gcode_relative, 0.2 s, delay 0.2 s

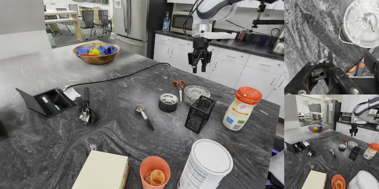R 469 -145 125, -25 22 -94, 53 85 6, 57. Camera 365 584 436, 43 -70 -58, -84 -54 3

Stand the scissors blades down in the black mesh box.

G91 G1 X16.8 Y-0.3 Z-6.9 A1.8 B2.3 C-6.9 S58.0
